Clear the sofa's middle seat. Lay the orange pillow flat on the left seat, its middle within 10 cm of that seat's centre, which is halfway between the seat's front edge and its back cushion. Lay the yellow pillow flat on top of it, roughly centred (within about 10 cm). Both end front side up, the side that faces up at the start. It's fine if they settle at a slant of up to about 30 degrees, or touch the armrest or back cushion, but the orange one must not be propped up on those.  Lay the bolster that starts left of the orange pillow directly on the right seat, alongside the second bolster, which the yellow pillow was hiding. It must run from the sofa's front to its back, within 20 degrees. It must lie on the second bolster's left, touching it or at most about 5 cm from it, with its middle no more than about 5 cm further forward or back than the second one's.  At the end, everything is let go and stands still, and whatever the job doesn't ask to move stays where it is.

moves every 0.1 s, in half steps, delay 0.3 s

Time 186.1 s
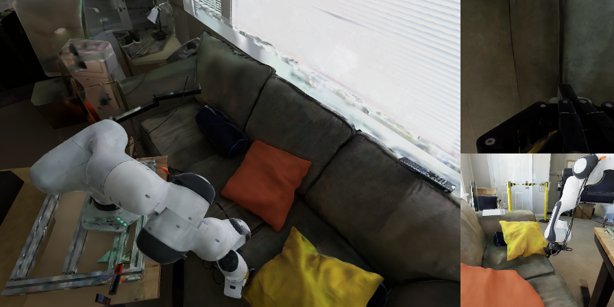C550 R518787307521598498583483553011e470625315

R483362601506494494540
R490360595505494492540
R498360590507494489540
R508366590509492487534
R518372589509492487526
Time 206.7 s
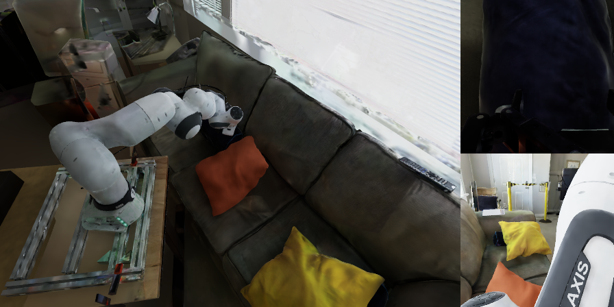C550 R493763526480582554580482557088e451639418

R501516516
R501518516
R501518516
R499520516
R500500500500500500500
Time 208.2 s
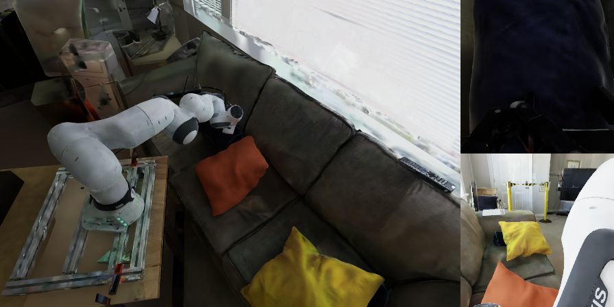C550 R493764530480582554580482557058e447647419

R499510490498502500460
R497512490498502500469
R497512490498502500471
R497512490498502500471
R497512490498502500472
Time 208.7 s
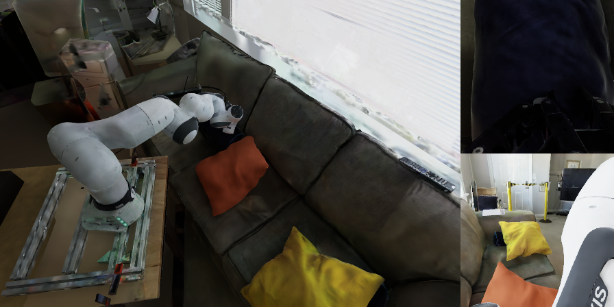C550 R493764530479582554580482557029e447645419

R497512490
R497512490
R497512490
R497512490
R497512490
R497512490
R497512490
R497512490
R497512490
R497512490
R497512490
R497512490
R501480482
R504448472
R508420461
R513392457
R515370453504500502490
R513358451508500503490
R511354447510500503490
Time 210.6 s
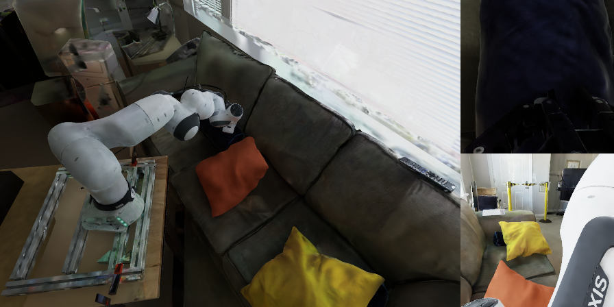C550 R494760527480583552580483557027e451637418

R506356441512500505490
R502360438512498505490
R498364434514498507490
R497368430516498507490
R497370428519498509490
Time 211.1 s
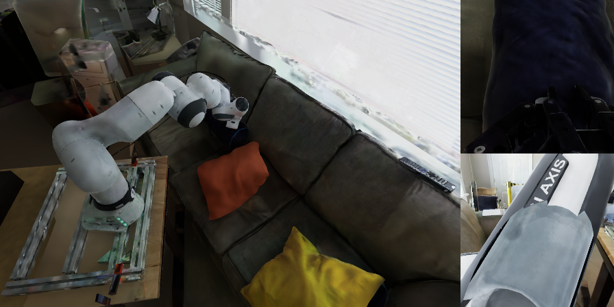C550 R499741520478580555581483556025e459616413

R497374426521496509490
R497374424521496511490
R497378420519496509490
R499380416519496509490
R497388416516496505490
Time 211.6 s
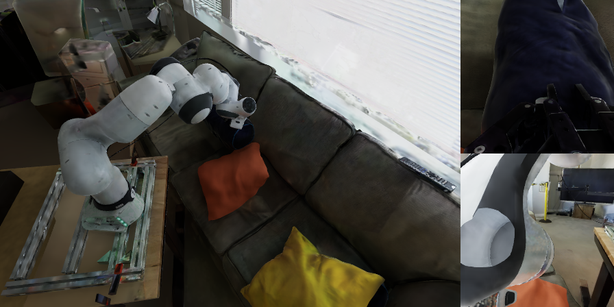C550 R504725508475575562582482555025e466600400

R497394416514496503490
R495404424512498503490
R495410424510498501490
R497414422508498499490
R499420426508498499490
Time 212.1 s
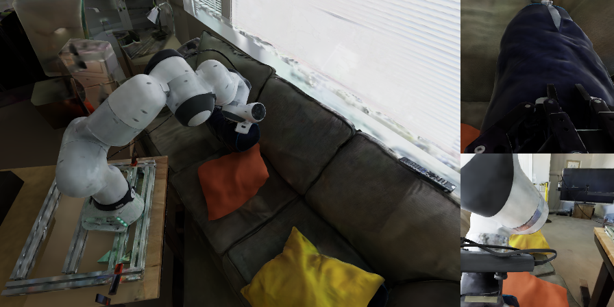C550 R508712491471570566582483554025e469588386

R501420424508498499490
R503418422508498497490e461422454
R503420424508498497490e459426459
R505420422508500497490
R507420419506500498490
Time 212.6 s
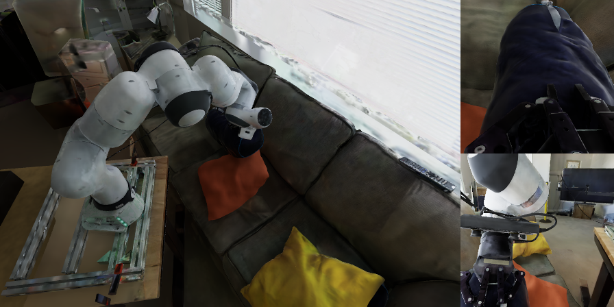C550 R510705476470569566582483555025e467578377

R507422423506500498490
R507422421508500495490
R507422419508500495490
R507424423508500495490
R507422423506500496490
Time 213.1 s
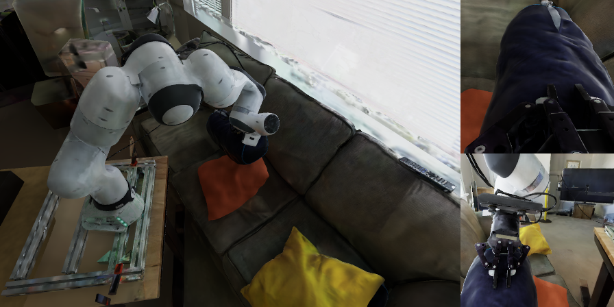C550 R514698460470568566583484554025e463570370

R509422423506500496490
R507422427506498496490
R507422423506498496490
R507422421504500494490
R507424423504500494490
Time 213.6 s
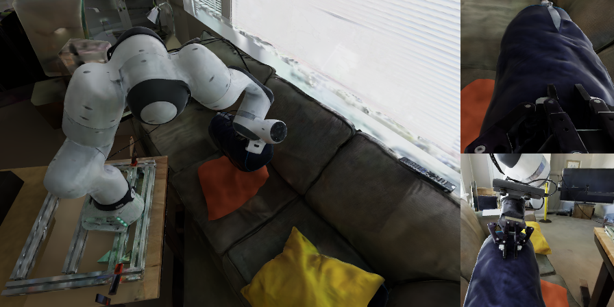C550 R517690445471568568584483552025e458564364

R505422424504500494490
R505420424504500494490
R505424428504500494490
R508416415504500494490
R512408405504502494490
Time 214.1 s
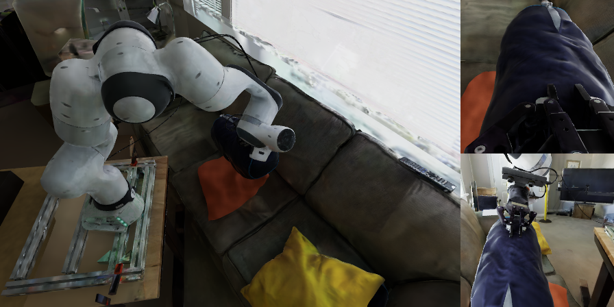C550 R521682430473567569585483550025e453558359

R515402395504504494490
R517398389502504494490
R515404399502508496490
R516412411502510496490
R515422427502512496490
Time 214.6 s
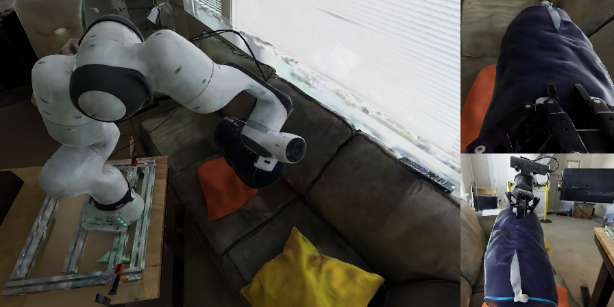C550 R525671411476567570587483546025e446554355

R518428433502520498490
R522432432502526498490
R520436437502528500490
R524436434504536500490
R526436434504544500490
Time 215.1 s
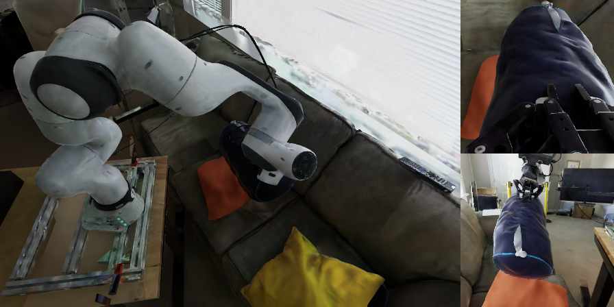C550 R529662393483568571591484537025e440550351

R519444459506536498490
R521448461504540496490
R527450460504546496490
R533452452502554498490
R534452444502558498490
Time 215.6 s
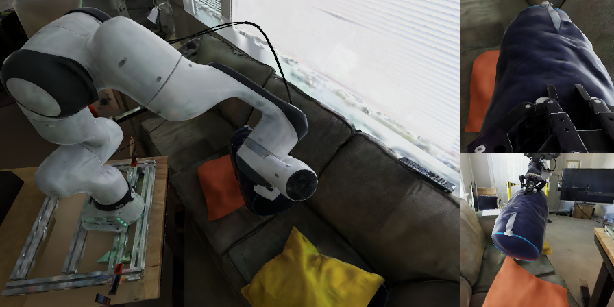C550 R532656379496568573597487518025e435547350

R536456444500558498490
R537462447500560498490
R535470458500560498490
R536478464500558498490
R534486472500558500490
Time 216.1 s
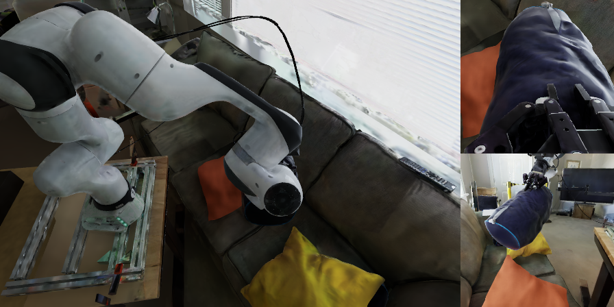C550 R538654368517569570599490486025e430545350

R536490476500558502490
R539496485500558502490
R540500491500558502490
R540506495498558502490
R540512495498556502490
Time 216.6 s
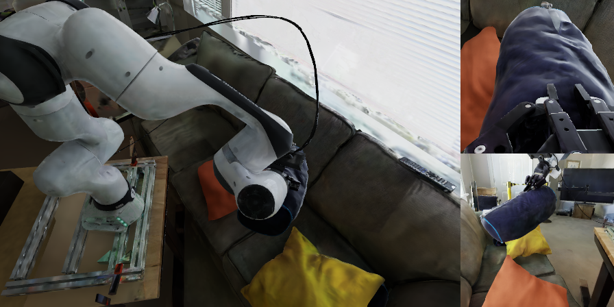C550 R544657360537571560588493453025e427544352

R540526495498556504490
R542542493498556504490
R534560498498544504490
R528574502498532504490
R526574504500522502490
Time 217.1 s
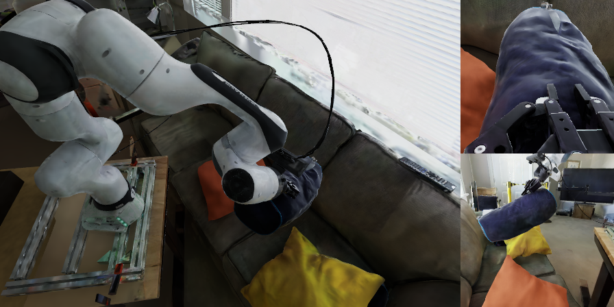C550 R550663358551574543567496426025e430545353

R528576504498514498490
R528576504496508496490e570538495
R528572506496504496490e566540498
R526574506494502496490
R526576506494502496490
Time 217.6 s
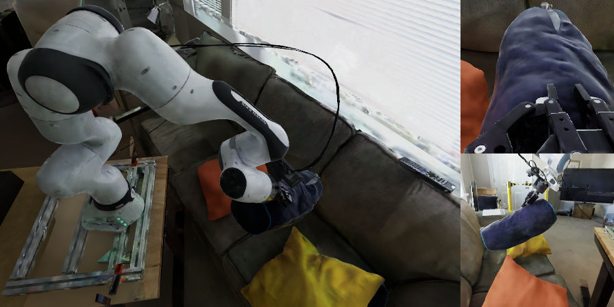C550 R550680358553577536556500417025e440550352

R524572504494502494490
R524576504494502494490
R522580505494502496490
R522578505494500496490
R522580507492500499490
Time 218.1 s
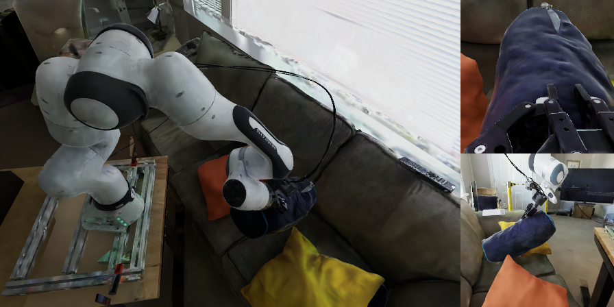C550 R550697360551578536556501417025e452558351

R520582507492500499490
R521578509494502498490
R521582509494502498490
R519582509494500498490
R519576509494500496490
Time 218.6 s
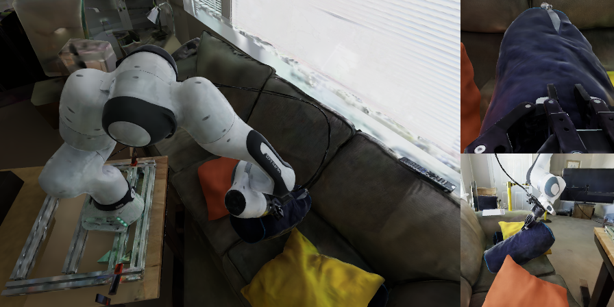C550 R549714361550579535556501417025e462568350

R520554507494500496490
R520542507496500496490
R523532509496500496490
R523526509496500494490
R519522509496500494490
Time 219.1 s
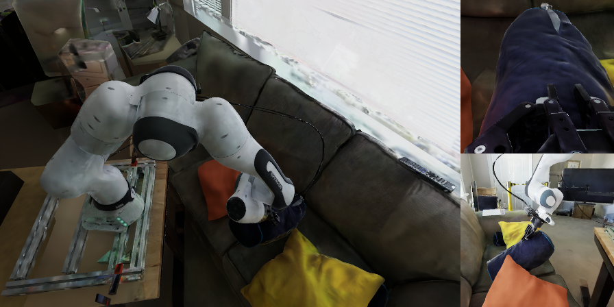C550 R549730362548581533556501417024e470578351

R516518507
R514516505
R514512503496502496490
R514510501
R514510501
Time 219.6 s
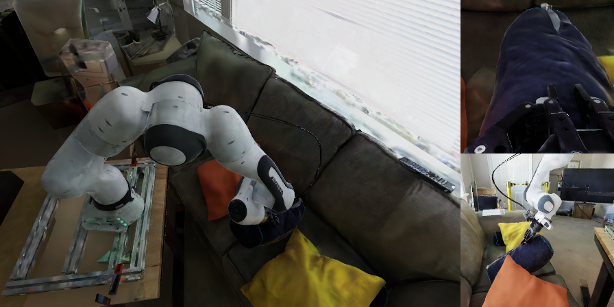C550 R549736363548581533556501417024e473583352

R512510501
R512508499
R510506499
R510504499
R510502499
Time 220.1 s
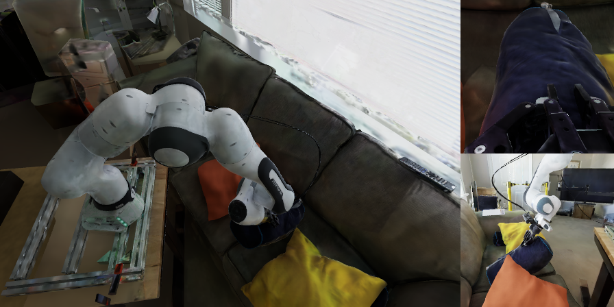C550 R550738363548581533556500417025e474585352

R510500499
R510500499
R508500499
R506500498
R504500496
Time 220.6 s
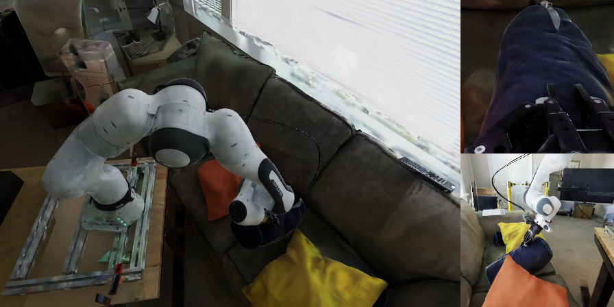C550 R550738363549581532556500417025e474586352

R502500496
R500498496
R498498496
R498498496
R498498496
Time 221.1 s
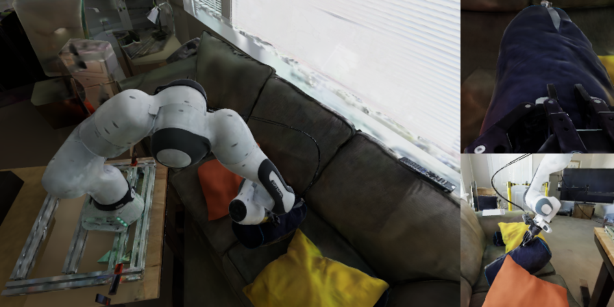C550 R552738364550581532556498417025e474586353

R496528498498500504490
R496558500496500506490
R496558502496500506490
R498568504496500506490
R499570508496500506490
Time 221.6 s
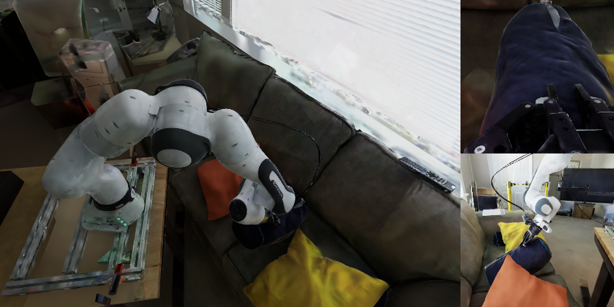C550 R551740363549582531556498417025e475588353

R501568510496500506490
R503566510
R503548510
R503544508498500504490
R503538508
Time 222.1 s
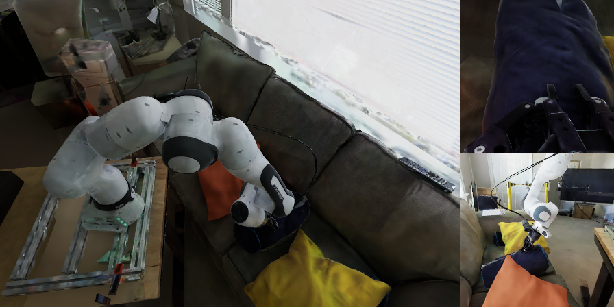C550 R550751362546584528556497417025e478596355

R503536508
R503528508
R501526508500500502490
R501524508
R501524508500500504490
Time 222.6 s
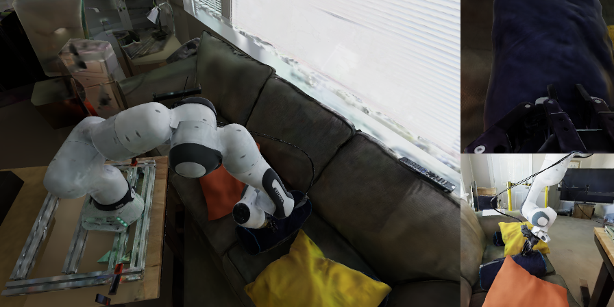C550 R551757362545586527556497417025e480602356

R499524508
R499526508500500504490
R499522510
R497520510
R495518510
